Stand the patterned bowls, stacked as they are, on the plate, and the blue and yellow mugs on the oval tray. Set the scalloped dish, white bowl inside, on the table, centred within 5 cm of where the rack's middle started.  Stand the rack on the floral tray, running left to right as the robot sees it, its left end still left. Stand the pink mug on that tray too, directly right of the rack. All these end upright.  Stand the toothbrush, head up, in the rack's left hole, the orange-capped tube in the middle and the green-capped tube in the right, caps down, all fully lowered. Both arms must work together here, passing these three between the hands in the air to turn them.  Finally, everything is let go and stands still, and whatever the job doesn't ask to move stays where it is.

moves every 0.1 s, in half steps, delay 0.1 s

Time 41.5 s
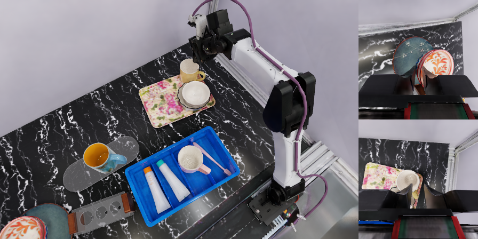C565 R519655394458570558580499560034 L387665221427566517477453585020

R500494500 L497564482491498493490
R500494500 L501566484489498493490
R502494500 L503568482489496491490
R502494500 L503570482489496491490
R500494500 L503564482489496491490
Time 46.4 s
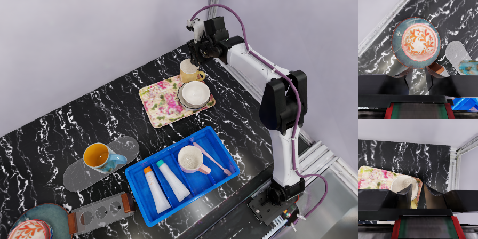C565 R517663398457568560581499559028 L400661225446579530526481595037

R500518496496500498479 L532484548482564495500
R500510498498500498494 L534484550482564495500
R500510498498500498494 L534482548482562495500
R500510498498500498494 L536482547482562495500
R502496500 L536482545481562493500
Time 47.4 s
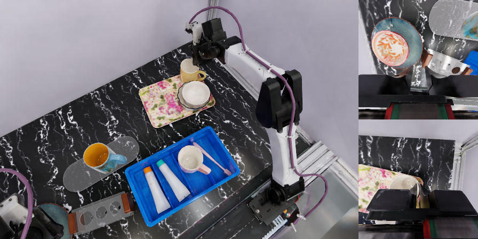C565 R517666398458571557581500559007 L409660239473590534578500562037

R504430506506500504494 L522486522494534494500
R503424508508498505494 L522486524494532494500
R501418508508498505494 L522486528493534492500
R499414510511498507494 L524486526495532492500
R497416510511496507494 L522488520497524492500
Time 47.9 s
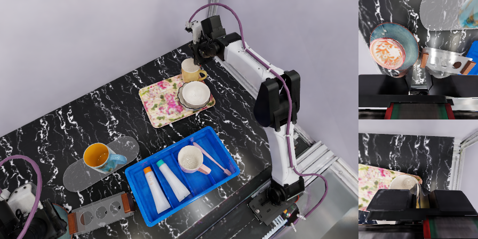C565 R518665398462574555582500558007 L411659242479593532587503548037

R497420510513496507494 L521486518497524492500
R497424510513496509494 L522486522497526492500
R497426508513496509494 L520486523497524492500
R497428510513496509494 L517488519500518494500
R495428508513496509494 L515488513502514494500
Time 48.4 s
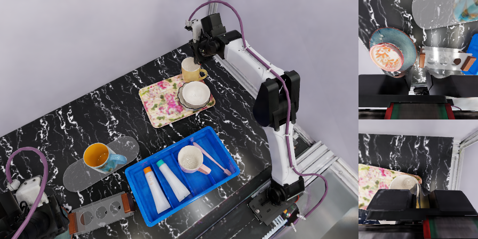C565 R518664398462574555582500557007 L412659244484594529592504539037

R493430509513496509494 L513488509504510494500
R492436507513496509494 L513488511504508494500
R494444506511498507494 L513488511506508494500
R496452504508498505494 L511490511504506494500
R498456504508500505494 L509494507504504496500
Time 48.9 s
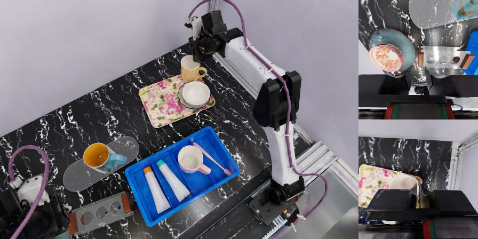C565 R517660398460573555581500559007 L413658245486594530593503536037

R500464504508500503494 L504496504
R502480502 L502500502
hold
R500516502
R500524502
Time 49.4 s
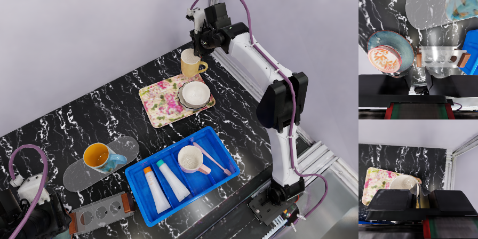C565 R517652399457569559581499559007 L414658246488594531594500534037

R500524502
R500524502
R500524502
R500524500
R500520500
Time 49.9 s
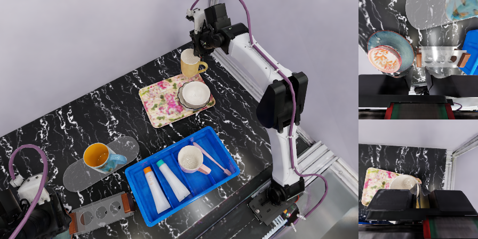C565 R517652399457569559581499559007 L414658246488594531594500534037

R500518500
R500516500
R500514502
R500514500
R500514500
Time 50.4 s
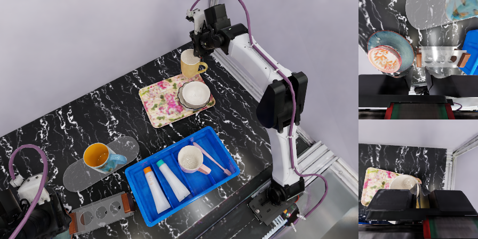C565 R517653399457569559581499559007 L414658246488594531594500534037

R500510500
R502506502
hold
hold
hold
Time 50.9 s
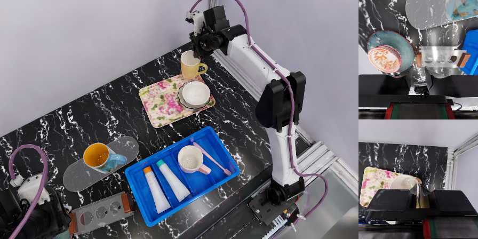C565 R517655399458570558581499559007 L414658246488594531594500534037

R500496500
R498496500
R500470498500498500494
R500446498500494500494
R485412481500488500494
R471388460498482500494
R455416431494480500494
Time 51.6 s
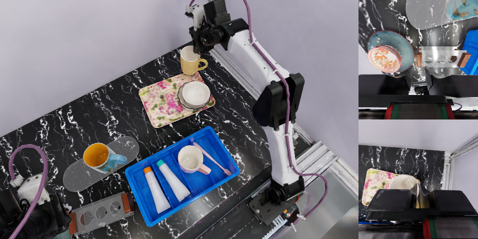C565 R516647401457568559580498560007 L414658246488594531594501534037

R441456408490478499494
R429506387482478495494
R443502406486482497494
R446468418496486502494
R452438427505488508494
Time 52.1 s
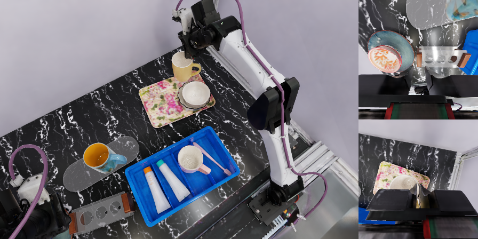C565 R506647389454574550573499569007 L414658245488594531594501534037

R448428422509490509494
R460426443511494511494
R445432440511492511494
R441444436509492511494
R440456428505492510494
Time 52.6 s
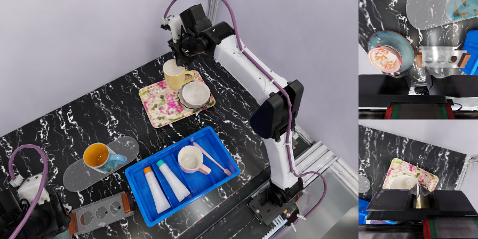C565 R497644378450573547568499574007 L414658246488594531594501534037

R455458439505496508494
R451450439505496510494
R451446437507496510494
R447446430507494510494
R459446441507496510494
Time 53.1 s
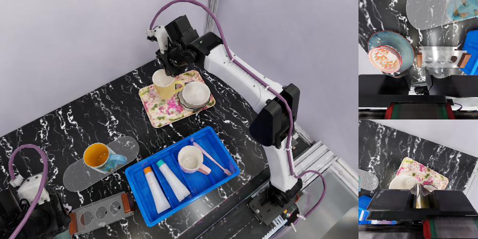C565 R487646367448574543563499577007 L414657246488594531594501534037

R453446437505494510494
R453450435505496510494
R449452430505494510494
R459452441505496510494
R455450435503494510494
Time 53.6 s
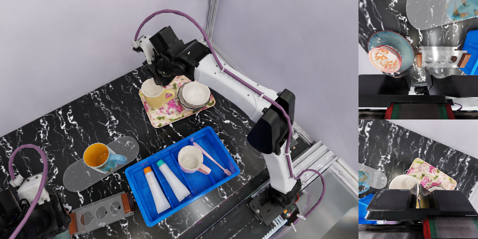C565 R477645356446574540558499581007 L414657246488594531594501534037

R455448435503496510494
R448448428503494510494
R459448441503496510494
R453448437503494510494
R451448437503496510494
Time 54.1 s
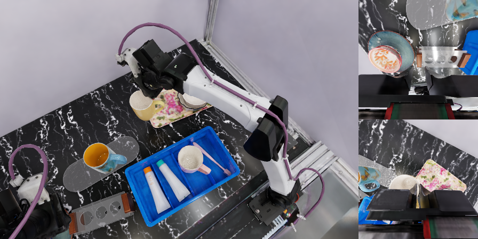C565 R468645344443574536553499585007 L414657246488594531594501534037

R445448432503494510494
R458458445503496508494
R455476439498494504494
R455492439496496500494
R447492434498496500494
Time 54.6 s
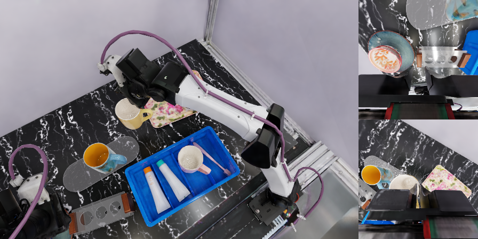C565 R458640333438570534547500588007 L414657246488594531594501534037

R460494447
R462514443496494498494
R466532448496492498494
R464542453498492500494
R471564466498492500494
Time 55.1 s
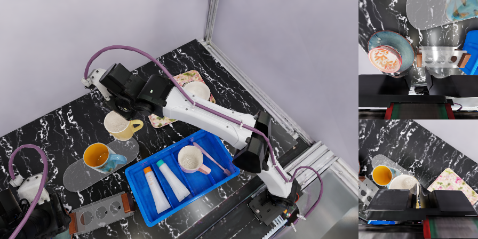C565 R450642323436571530542500591007 L414657246488594531594501534037

R476582474498490502494
R485582485498490502494
R488546495500492506494
R482518499503494512494
R478508502503494516494
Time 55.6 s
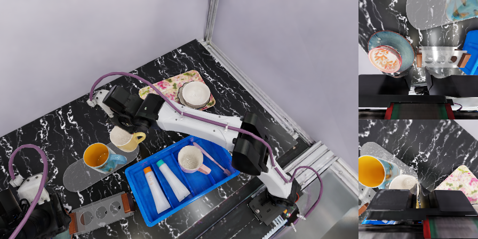C565 R449660319439575526538499592007 L414657246488594531594501534037

R484516499503494512494
R492518497501494508494
R492502497501496508494
R490498497501496508494
R492500497501498508494
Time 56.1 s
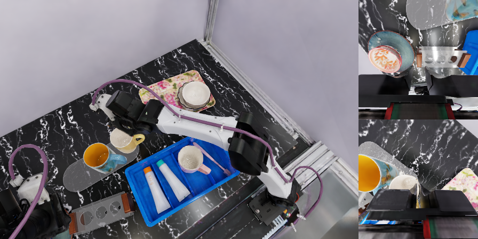C565 R448665319436573525537500593007 L414657246488594531594501534037

R496506496500498506494
R498510496
R502514494
R505518492
R507518491
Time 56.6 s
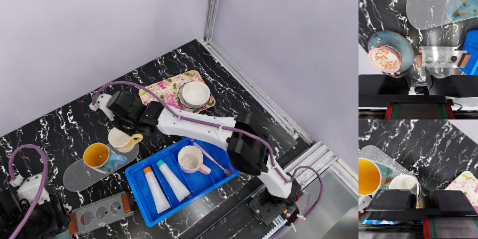C565 R446665320433570526537500593007 L414657246488594531594501534037

R511518491
R513518491496498494494
R515518491496498494494
R515518491496498494494
R513518489496498494494
R513518489495498492494
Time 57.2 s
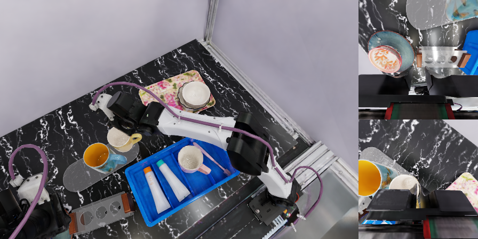C565 R445665320432568527536500593007 L414657246488594531594501534037

R513518489495498492494
R514518493495500492494
R514518493495500492494
R514518493495500492494
R514518493497500492494
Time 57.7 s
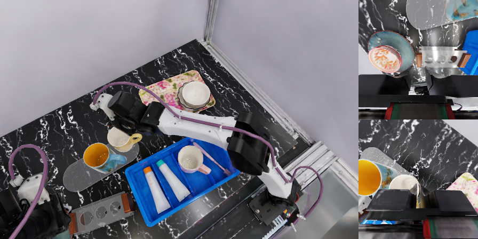C565 R445665320431568526536500593007 L414657246488594531594501534037

R514516493497500492494
R514516493497500492494
R514516493497500492494
R514516495497500492494
R512516495497500492494
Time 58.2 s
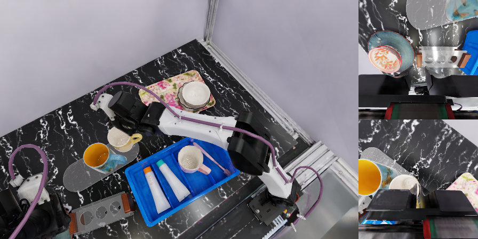C565 R445665320431568526536500593007 L414657246488594531594501534037

R510516495497500492494
R510514495497500492494
R508514495498500494526
R508514497498500494526
R508512497498500494523
R486490507502500506500
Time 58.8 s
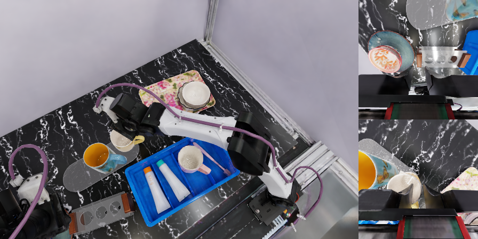C565 R449669318437574523536501593031 L414657246488594531594501534037

R473476512507500514500
R469474514507500516500
R469474514507500516500
R477452512507500514500 L502524498
R486428507507500514500 L504548496500502500500
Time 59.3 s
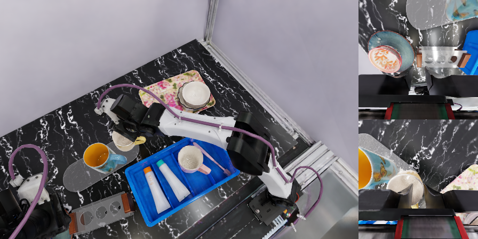C565 R450670318438575523536501593032 L414657246488594532594501534037

R509406511507504508500 L506562494
R531394514508510499500 L507564491
R539392513508510497500 L502546498
R558392528511520491500 L498536502
R575402542515528485500 L500530502
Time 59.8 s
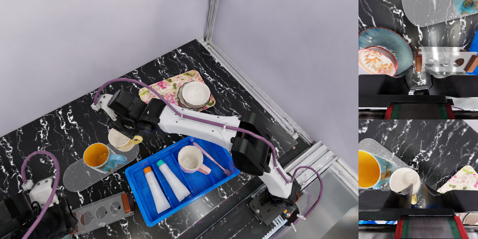C565 R450663319439575525537500593032 L415667244488594531594501534037

R573420543515526485500 L500524500
R584434552517532481500 L502518498
R595440557516536477500 L502514496
R580438550517532483500 L504512496
R584438554517534483524 L506512494
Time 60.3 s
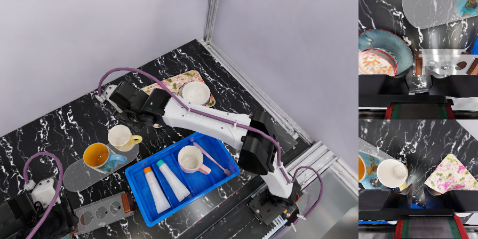C565 R461658326453580537548488587032 L415669245487594532594501534037

R592446555518536479524 L506510494
R582446548517532483517 L502504498
R586450554519536481500
R592460555518538479500
R582464546517534481500
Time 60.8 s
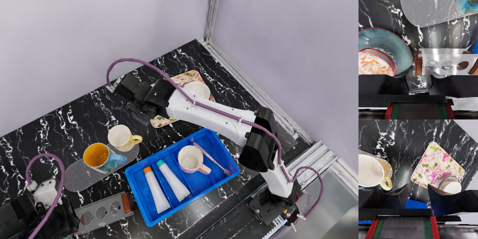C565 R473656334470582548558475578056 L415670244488594532594501534037

R586482550518536477500 L502500500500502500464
R588496552518538475500 L502500500500502500464
R573498543516532479500 L502500500500502500478
R578516544516534475500 L500500498500500500482
R582532546518536471500 L500500498500500500482
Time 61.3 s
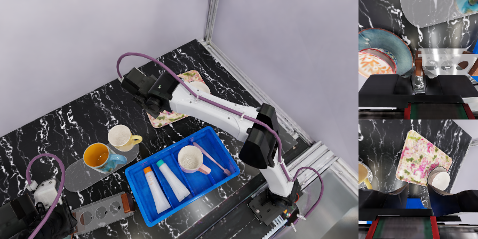C565 R484655341488581558566463565056 L415670244488594532594501533020

R573530537514532473500 L500500498500500500482
R571532531512530473500
R568528527510528475500
R558516520510522479500 L502482500
R547508512509516483500 L502468500
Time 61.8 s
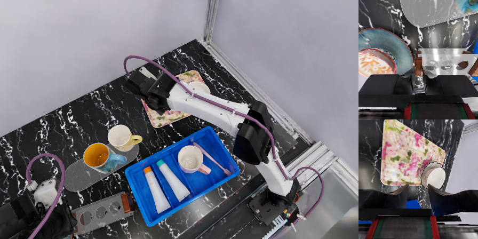C565 R492661347504578563569452554056 L415670244488594532594501533020

R539500507507512487500 L502456500
R532498504505510490500 L500454498
R530498504505510490500 L498450502
R530498504505510490500 L498448504
R526498502503508490500 L498446506
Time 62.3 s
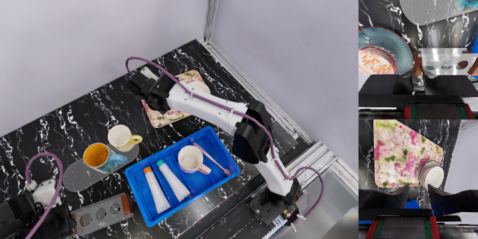C565 R494662348509576564570449550056 L416668243489595530595501532020

R520500500502506494500 L496444506506498504490
R512498501 L496446506506498504490
R506500500 L496446506506498504490
L496446506506498504490
L496450506506496504490
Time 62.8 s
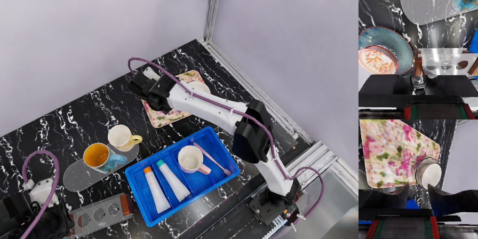C565 R497662349514575565569446547056 L416665243490595529595501532020

R496496500 L498456506506496504490
R496496500 L498460504506496504490
R496496500 L498462506506498504490
R496496500 L496462506508498503490
R496496500 L497462508508498503490
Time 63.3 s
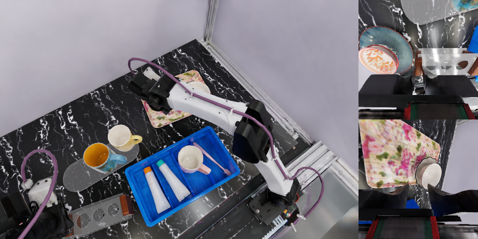C565 R498662349514575565569446547056 L416664243490595528595501532020

R496496500 L497464508508498503490
R496496500 L498474504506498504490
R496496500 L500490500
R496496500
R496496500 L502506500
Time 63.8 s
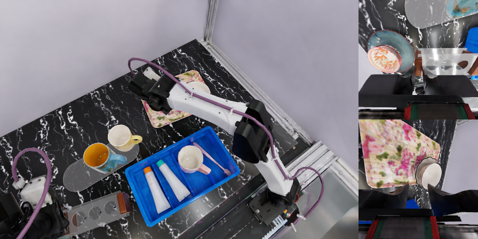C565 R498662349514575565569446547056 L415658244487594532595502532020

R496496500 L500506500
R496496500 L500506500
R496496500 L500506500
R498496500 L500506500
R498496500 L500506500
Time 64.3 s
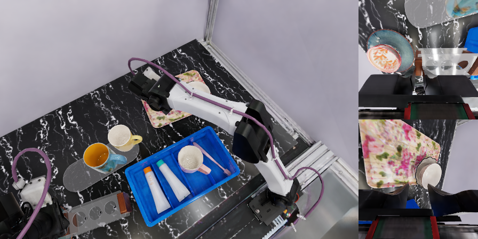C565 R498662349514575565569446547056 L415658244487594532595502532020

R498496500 L500506500
R498496500 L500506500
R498496500 L500506500
R498496500 L500506500
R498496500 L500506500
R498496500 L500506500
R498496500 L500506500
R498496500 L500506500
R498496500 L500504500
hold
R500496500
hold
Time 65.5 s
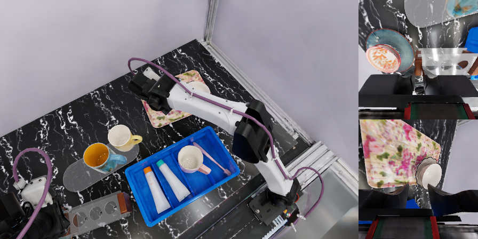C565 R497662349514575565569446548056 L415659244488594531595501533020

R513516511 L496486498500492500490
R526534520502502502500 L494470494500482500490
R538554523 L489442489500468500490
R540566527 L485414485502456500490
R532568528 L483394481502448500490
R524566526 L484390473500442498490
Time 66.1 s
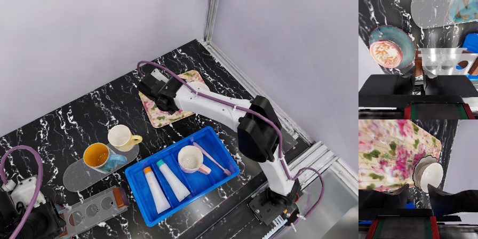C565 R503668351515575565570446546056 L414653244483594530590502544020

R516554521 L485394463498438496490
R511540517 L487400455496436494490
R505522512 L484410451494436494490
R500514506 L482416447494436494490
R502508500 L473434434494436494490
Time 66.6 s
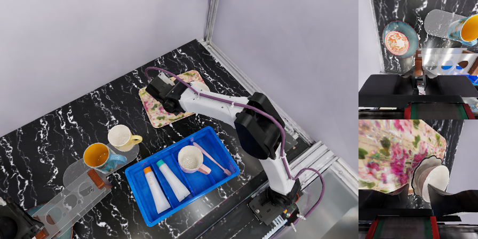C565 R506676355514575565571446547056 L411633242473593526571500571020

R504508498 L464450422494436494490
R506510496 L457480413494436496490
R508512495 L453502413494436496490
R508512495498500496460 L456524421496440498490
R506510496498500496460 L460540427498442500490
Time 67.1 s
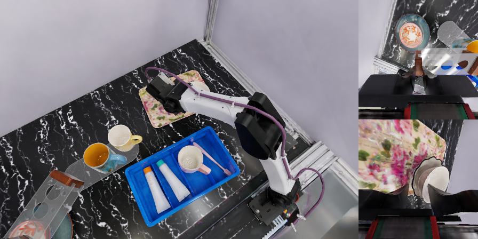C565 R506676355513574566571447546050 L403629231469594513540500592020

R502504500500500498460 L468536442500452504490
R504502502502502498482 L469520460505460510490
R506500502502502496488 L472496480509472513490
R506498504504502496491 L479484488509482513490
R506482504504502496491 L485478491507490514490
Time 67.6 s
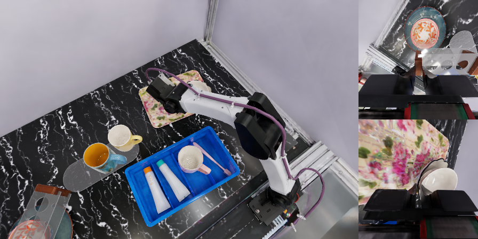C565 R506678354512576564571448548010 L399638223471596501517504599020

R506468504504502496491 L489478489505492512490
R506454504 L491478487505494510490
R506442504 L493478486505494510490
R499430508506502500491 L493480488503496508490
R493424515508502503491 L495486492502496506490
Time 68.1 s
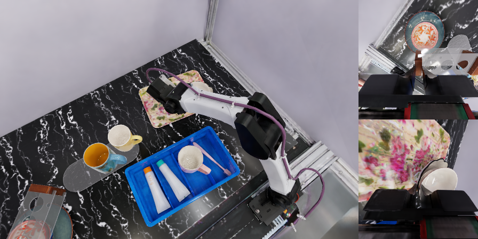C565 R508677353515577562569447549010 L398637222468595503514502599020

R491430515510502505491 L496496496
R493434513510502505491
R495436510510502503491
R495430512510502505491
R491424515510502505491
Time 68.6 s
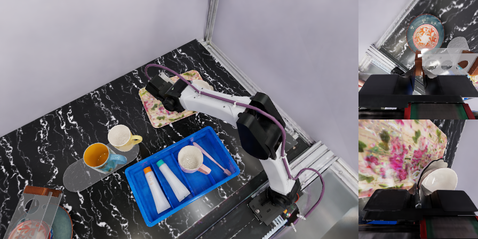C565 R508674353515577561569447550010 L398635221466594503512501599020

R493426515511502507491
R493432513510500505491
R495442512510500505491
R495444510510500505491
R493444513511502507491
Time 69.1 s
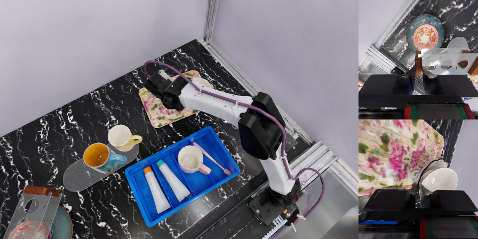C565 R508671353516577561569447550010 L397635221466594503512501599020

R493444513511502507491
R493444513513500507491
R493448513513500507491
R497458510510500505491
R499474510508500501491
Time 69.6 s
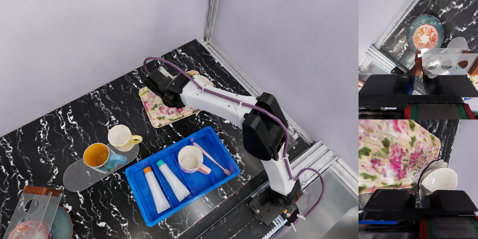C565 R507667353513576563570448548010 L397635221466594503512501599020

R501494508
R504508504502500494491
R506510504502500494491
R506510504
R504512502
